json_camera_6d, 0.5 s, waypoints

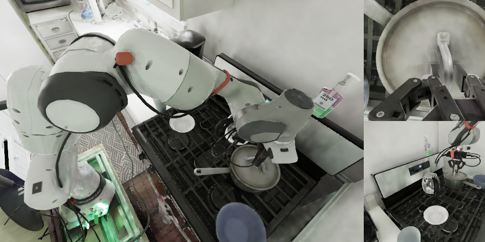R 295 158 671, 6 61 79, 68 -60 42, 29. Camera 793, 0 -62 -78
{"arm": {"position": [0.295, 0.158, 0.671], "rotation": [-0.731, -0.512, 0.452, 0.680, -0.602, 0.418], "gripper": 0.029}}

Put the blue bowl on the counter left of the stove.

{"arm": {"position": [0.293, 0.128, 0.633], "rotation": [-0.675, -0.554, 0.486, 0.734, -0.567, 0.373], "gripper": 0.036}}
